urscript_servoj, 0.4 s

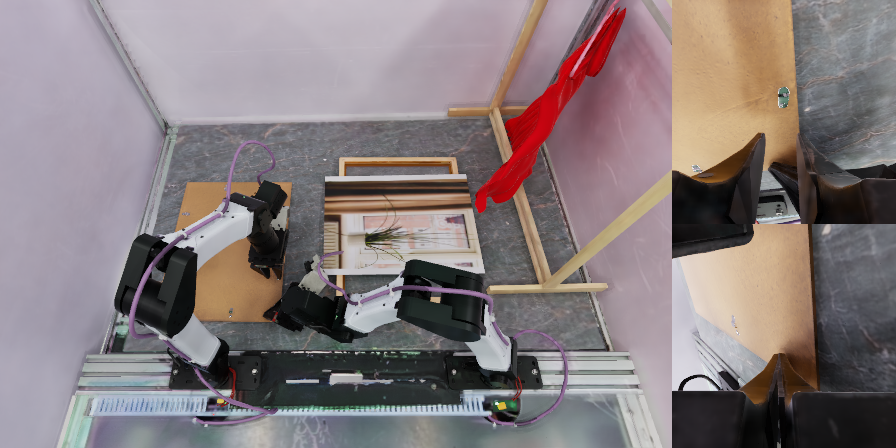R joints 76 119 59 24 17 89, 135 197 15, 45 68 -58, -13 -59 -80, 0. L joints -23 93 58 -50 4 -16, 226 189 43, 4 -9 -99, -12 -99 9, 25. Camera -163 10 952, 50 3 -87, 0 -100 -3
servoj([1.3247, 2.0844, 1.0315, 0.4108, 0.2923, 1.5446]) # right
rq_move(255) # right
servoj([-0.3955, 1.6293, 1.0064, -0.8808, 0.0627, -0.2734]) # left
rq_move(183) # left

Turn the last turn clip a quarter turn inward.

servoj([1.3245, 2.0892, 1.0321, 0.3832, 0.2976, 1.5376]) # right
servoj([-0.3943, 1.6571, 1.0043, -0.8051, 0.0369, -0.2731]) # left
rq_move(179) # left
